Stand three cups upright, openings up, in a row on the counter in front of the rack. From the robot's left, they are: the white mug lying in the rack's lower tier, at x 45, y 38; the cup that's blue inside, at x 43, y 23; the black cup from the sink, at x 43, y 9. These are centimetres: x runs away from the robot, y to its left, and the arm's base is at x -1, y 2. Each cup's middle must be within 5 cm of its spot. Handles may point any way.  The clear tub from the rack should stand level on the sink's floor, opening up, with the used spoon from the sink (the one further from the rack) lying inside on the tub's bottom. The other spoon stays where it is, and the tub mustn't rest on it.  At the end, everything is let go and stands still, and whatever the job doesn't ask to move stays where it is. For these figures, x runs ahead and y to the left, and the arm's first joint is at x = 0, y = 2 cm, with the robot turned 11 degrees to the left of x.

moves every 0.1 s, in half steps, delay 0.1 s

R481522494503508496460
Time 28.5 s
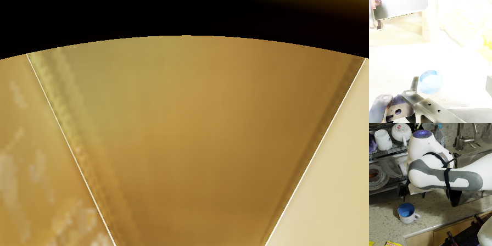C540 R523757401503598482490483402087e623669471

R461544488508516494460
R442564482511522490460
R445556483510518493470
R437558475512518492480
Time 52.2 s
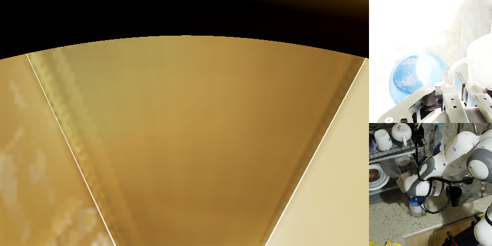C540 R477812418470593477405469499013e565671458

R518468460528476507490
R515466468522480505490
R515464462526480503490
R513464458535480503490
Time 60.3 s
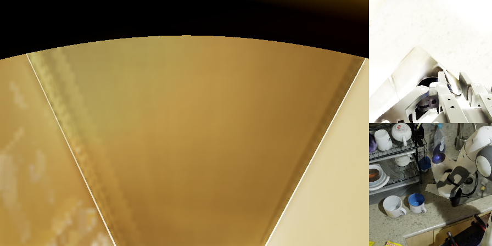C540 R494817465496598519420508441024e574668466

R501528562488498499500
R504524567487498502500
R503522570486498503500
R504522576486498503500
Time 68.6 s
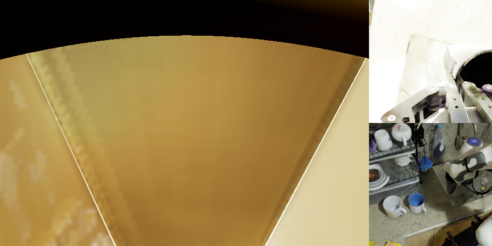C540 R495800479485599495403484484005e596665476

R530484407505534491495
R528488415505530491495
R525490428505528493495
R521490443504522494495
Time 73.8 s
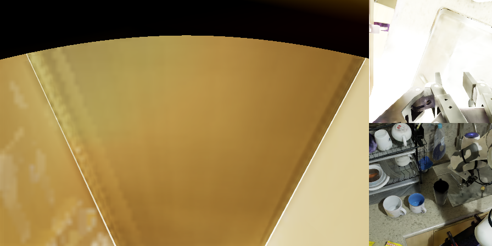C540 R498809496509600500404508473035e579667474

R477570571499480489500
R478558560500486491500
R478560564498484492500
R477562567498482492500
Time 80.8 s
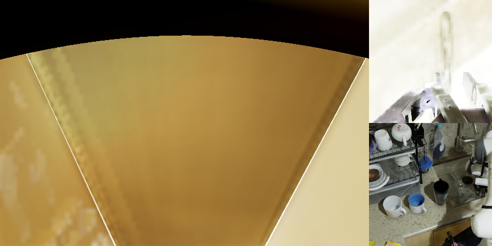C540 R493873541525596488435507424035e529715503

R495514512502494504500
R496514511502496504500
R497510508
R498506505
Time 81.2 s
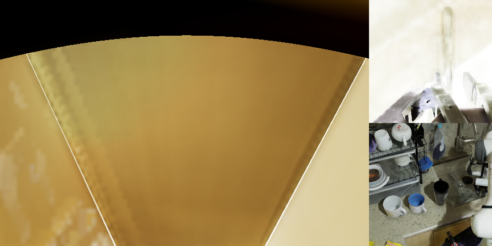C540 R492874542524597489437507423035e529716503

hold
hold
hold
hold
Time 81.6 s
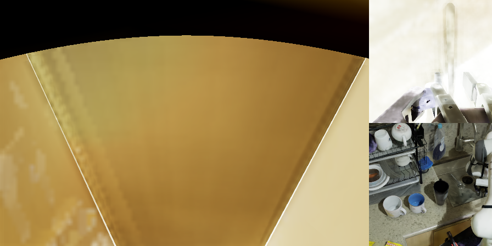C540 R492875543523597489437507423035e529717504

hold
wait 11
R502498499500500500465
R502498499500500500465
R502498499500500500469
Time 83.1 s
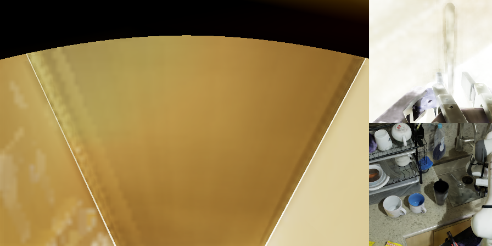C540 R492875543523597489437506423026e529717504

R502498499500500500479
R502498499500500500489
R502498499500500500493
R502498499500500500493
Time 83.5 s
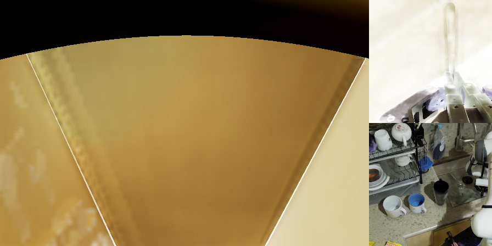C540 R492875543523597489437506423007e529717504

R502498499500500500493
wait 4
R488480512
R475462526
R468464553500492500493
R467472578499484498493
R471486590499478498493
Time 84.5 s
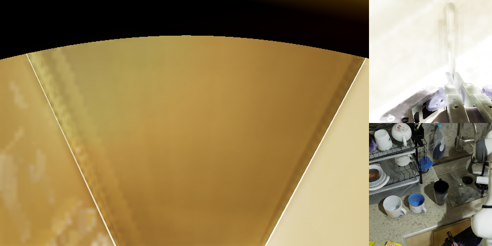C540 R489871546522597491438507422007e530716505

R479498575498482496493
R481514565498484496493
R481524556497484495493
R480530550497484495493
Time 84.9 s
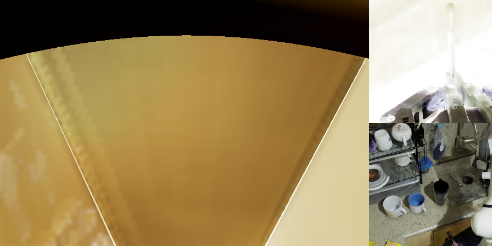C540 R486867556522597493444507417007e531716508

R481530547497486495493
R483528542498488496493
R485524532498492496493
R489528523498494496493
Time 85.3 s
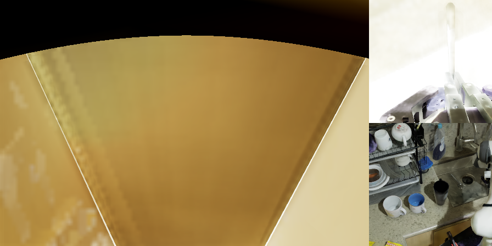C540 R485869561523597494449507414007e531720510

R490530516498494496493
R493534512498494496493
R493536512498494496493
R492536511496494497493
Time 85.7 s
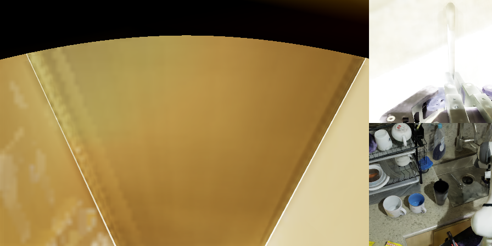C540 R485871562523597494450507414007e531722510

R492530511
R490524512
R490520512
R489518510
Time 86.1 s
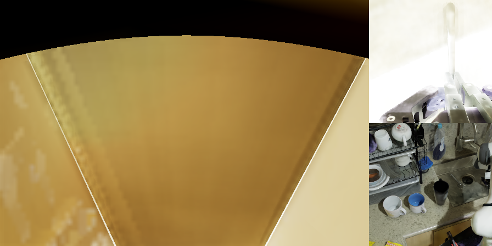C540 R485873563524597494451507413007e530724511

R491516509
R492516506
R490514507
R490510507
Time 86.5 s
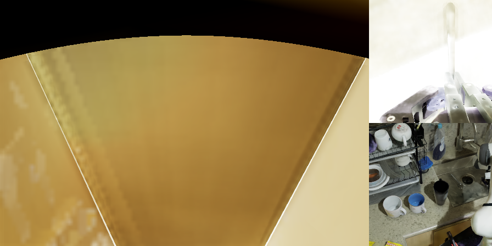C540 R485874563525597494452507413007e530725511

R489504505
R493502504
hold
hold
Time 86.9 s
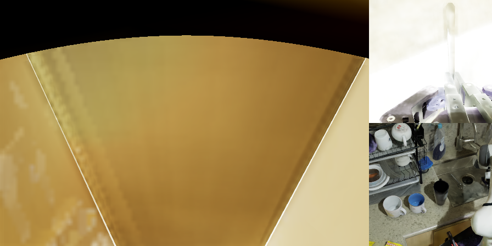C540 R484875564525597494452506412007e530727512

hold
hold
R501502497500502500530
R501502497500502500530
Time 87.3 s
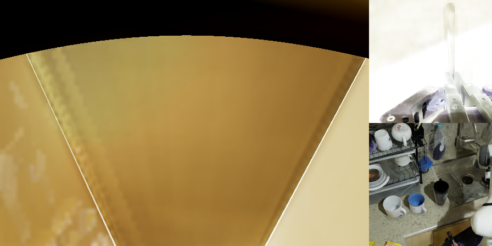C540 R484875564525597494452506412008e530728512

R501502497500502500528
R499498498501502502518
R496498497501502502509
R496498497
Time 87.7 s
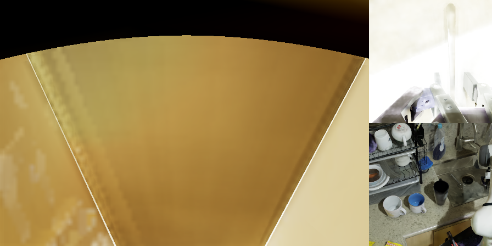C540 R484875564525597493452506412036e530728512

R497496499
R497496499
hold
hold
hold
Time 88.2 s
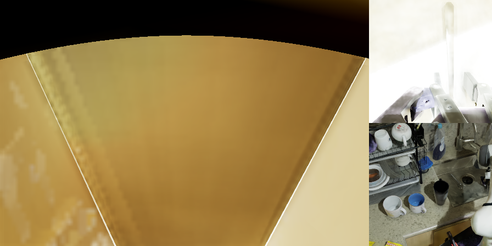C540 R483875564524597493452506413036e530728512

R504496498
R504468498
R504440498
R505412497
R509392496
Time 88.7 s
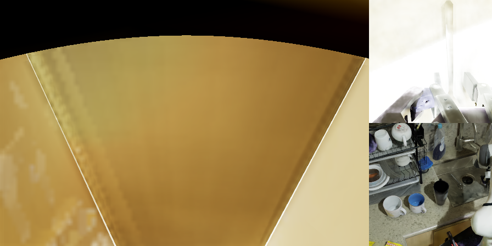C540 R482873565523597494451506413036e530726511

R512376474502510504500
R514368455503520510500
R511368419500528513500
R506370390497532517500
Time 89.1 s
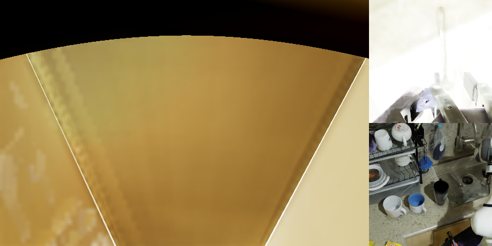C540 R480858564518598494446505416036e534714509

R504380367492534515500
R505386355488532512500
R504392353484532508500
R504396358481532507500
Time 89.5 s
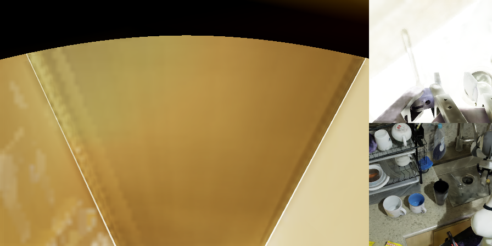C540 R477842547508599487432496427036e541697502

R503396360478532504500
R503396360475532503500
R501394361472532502500
R499392362471532501500
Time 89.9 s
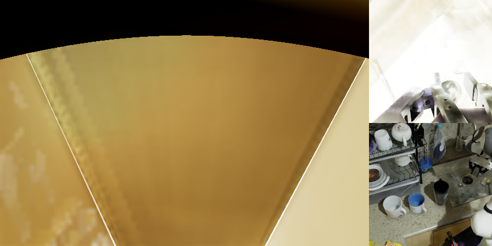C540 R474828528501597476421486441036e548686495

R499392362470532502500
R498394363469532500500
R496396364468532502500
R493398363468532502500
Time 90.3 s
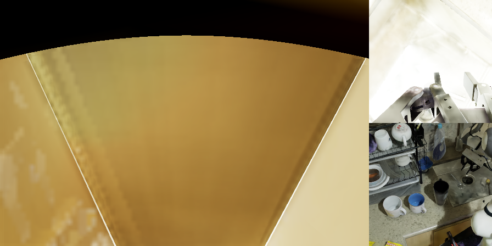C540 R470814508493592462412476458036e556678489

R490402362468532502500
R490404360470534502500
R491418373471530501500
R495430385476526501500
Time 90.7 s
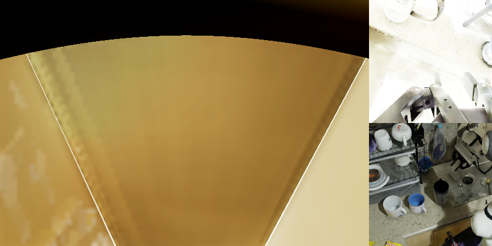C540 R465801489482585451408468479036e563673483

R496442395479524502500
R502458426485516501500
R498464428487516502500
R494468425487520502500
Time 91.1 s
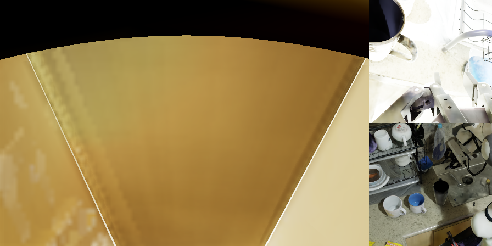C540 R463793475475579444406465493036e568670478

R488466412486522503500
R493474427490516503500
R494476425490518503500
R493476421488520503500
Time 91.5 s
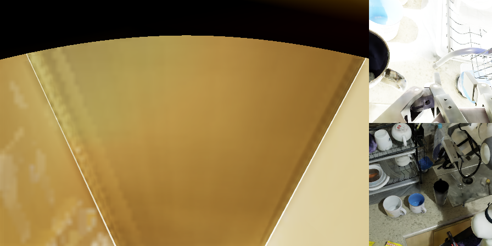C540 R460790464468574441407464505036e571669474

R491476409487522504500
R495482427491516504500
R496486424491516504500
R494488420489520505500
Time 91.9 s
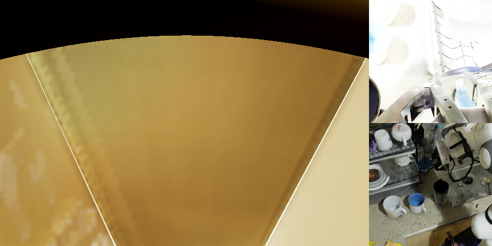C540 R458788453461570440409463517036e572668471

R492488410486522507500
R496492428490514507500
R495496427490514507500
R489498423487516511500
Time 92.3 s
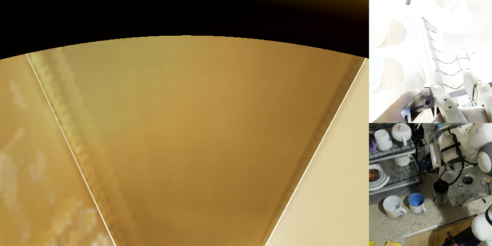C540 R457787441453565440412463530036e573668468

R486502411486520511500
R490506429488514508500
R485514427487514509500
R475518426483518511500
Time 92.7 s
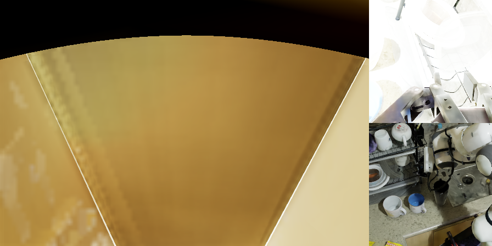C540 R456786430444557441417462542036e572668466

R468520426481518511500
R460526424479518512500
R451524428478516513500
R445522433476514514500
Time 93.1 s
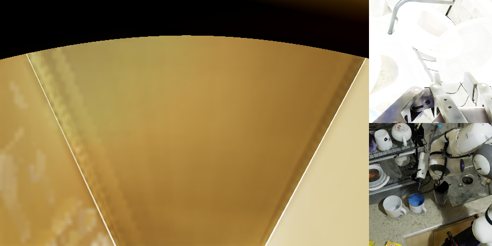C540 R454789420435549442424464554036e568670465

R451518450481510511500
R452516461486508511500
R452510466489506510500
R453506467492504511500
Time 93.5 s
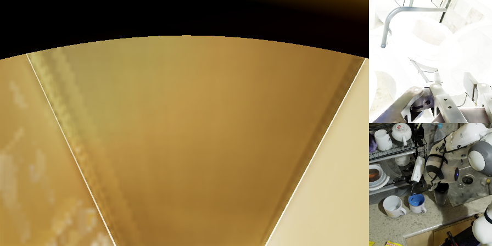C540 R451792414429541443429466562036e561673465

R456504470491502509500
R460504473493502508500
R464504476493502508500
R464504476494502510500
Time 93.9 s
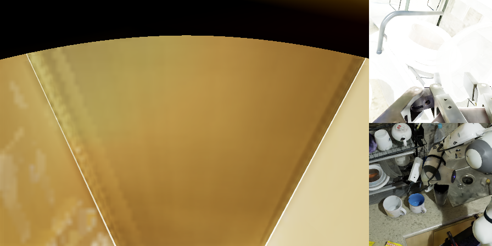C540 R447794411428538443431468565036e557675466

R464504476494502510500
R468502480495502509500
R472502485497500508500
R476498487499500507500
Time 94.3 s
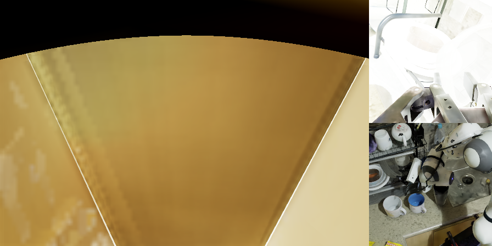C540 R446795409426536443433469567036e554676466

R477496489499500507500
R479494488499500507500
R480496490499500507500
R482498491
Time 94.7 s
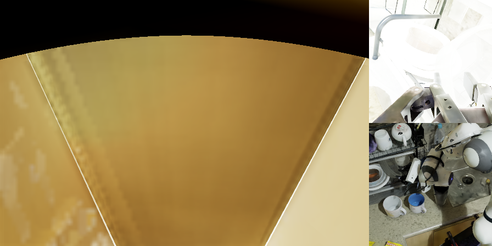C540 R445794408426535443433468567036e554677466

R487502495
R493502499
hold
hold
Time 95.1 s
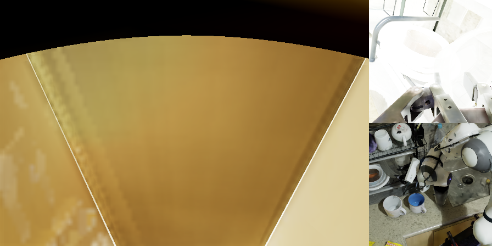C540 R443794408425533443434467567036e552678465

hold
R503496501
R503496501
R503496501
R503496501
R503496501
R503496501
R503496501
R503496501
R503496501
R503496501
R503496501
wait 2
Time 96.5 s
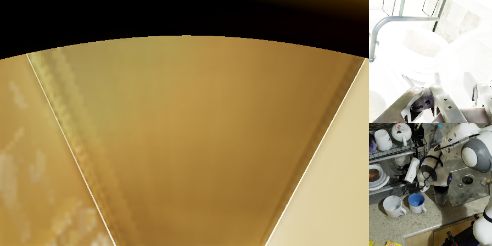C540 R442794408425533443434467567036e552678465

R504500500
R504502500
R504502500
R493510490
R480518483
R480518481502502499500
R470522479
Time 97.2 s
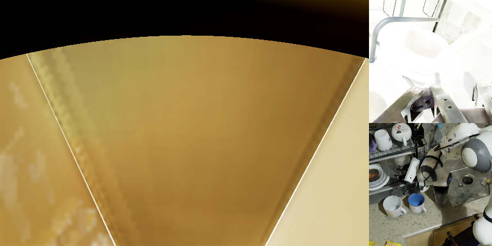C540 R442794407425533443434467568036e552678465

R463526478
R460530482
R464532486
R465532488
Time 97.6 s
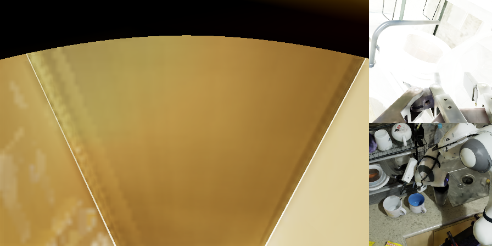C540 R440794404424532443435467568036e550679464

R466532490
R465530488
R465530488
R465530488
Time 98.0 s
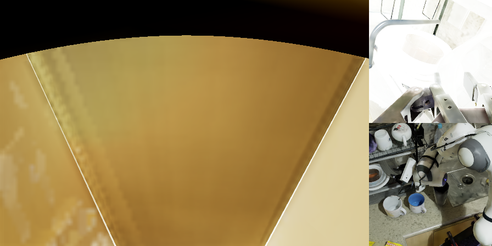C540 R438795403424532443435467568036e548680464

R471528492
R475526494
R479524497
R479524499
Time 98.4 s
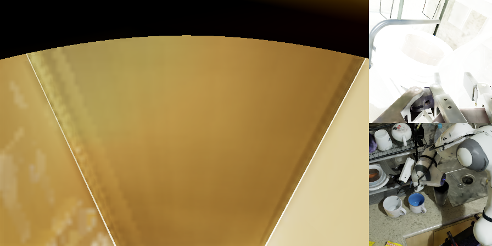C540 R437796401424532443435467568036e547682464

R482522500
R482522500
R484520499
R488516497
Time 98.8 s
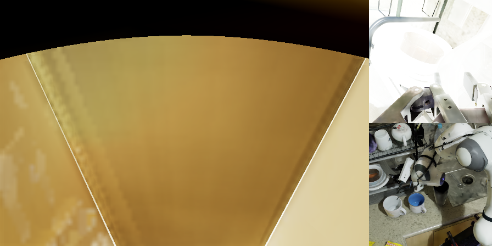C540 R436797402424533443435467568036e545682464

R493510499
R497502499
hold
R503494501
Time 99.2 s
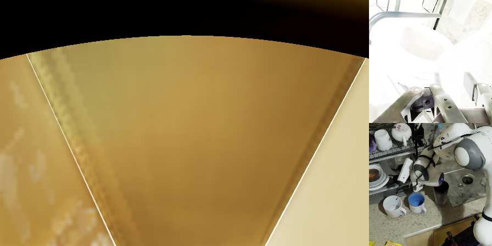C540 R434800401424534444435466568036e543684463

R503494501
R503494501
R503494501
R503494501
R503494501
R503494501
R503494501
R503496501
R505496502
R505498502
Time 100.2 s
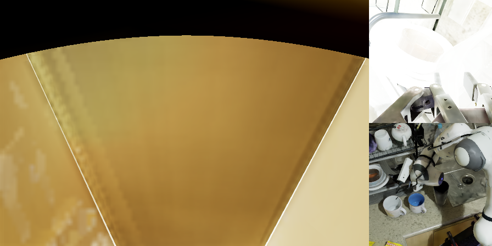C540 R434799401424534444435466568036e544684463

R505500502
R505502502
R504502500
R504502500
hold
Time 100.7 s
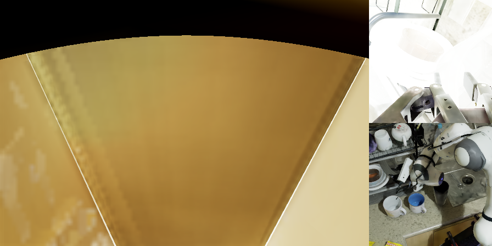C540 R434799401424534444435466568036e544684463

hold
hold
hold
hold
R500498500498500501463
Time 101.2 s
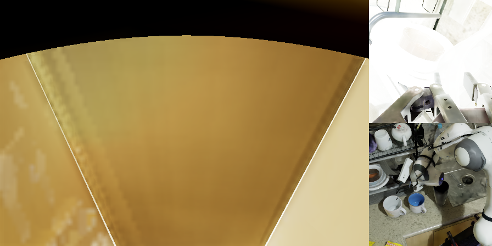C540 R434799401425534444435466568036e544684463

R500498500498500501463
R500498500500500500467
R500498500500500500477
R496498502500500500482
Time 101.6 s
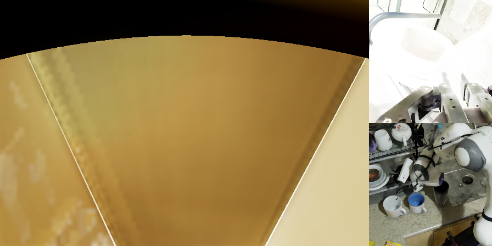C540 R435799401425534444434467568017e544684463

R496498502500500500482
R498498501500500500482
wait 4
R524488499
R550476498
R577474494503500496490
R598476490506500495490
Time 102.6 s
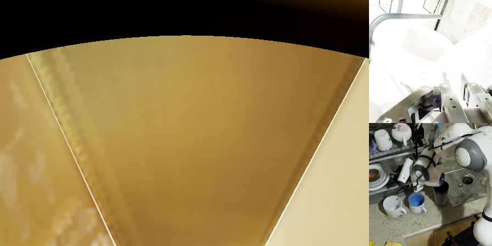C540 R437798401425535444434467568017e546682463

R608480485507500492490
R612484483509498491490
R614488491520496490490
R613488498531494491490
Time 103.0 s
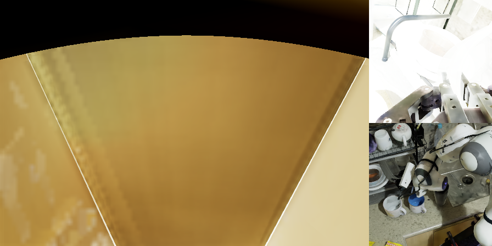C540 R450796400426539445433468567017e556676461

R608484516543492492490
R603480528550488493490
R594476546551482495490
R584476559551478495490
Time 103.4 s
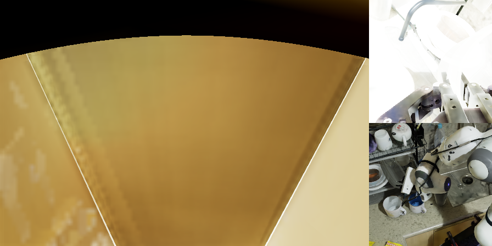C540 R465795402430553452429460558017e568670459

R563482547538480497490
R553484554537476498490
R551486559535470499490
R542490550530474497490
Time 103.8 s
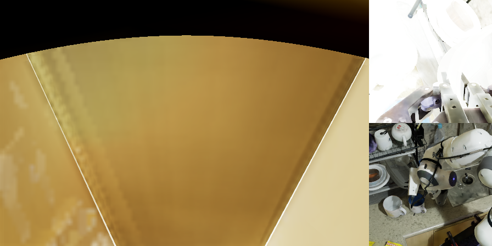C540 R473791411436563457424451542017e579667460

R538484559528470498490
R536480569529464499490
R530486552522472500490
R527484556519468502490
